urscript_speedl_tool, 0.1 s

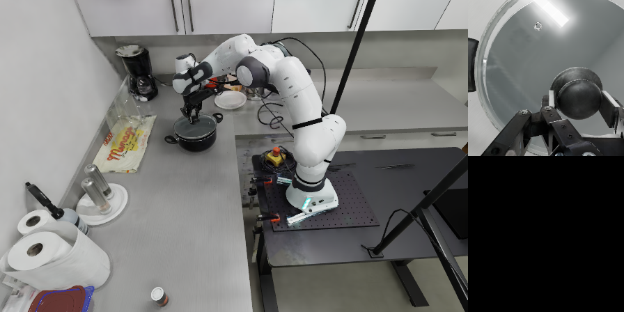R -224 813 1088, 5 100 -5, -66 -1 -75, 46. Camera 983, 0 72 70, 100 0 0

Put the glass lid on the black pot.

speedl(in_tool([-0.024, -0.001, 0.012, 0.00, 0.00, 0.00]), a=5)
rq_move(236)
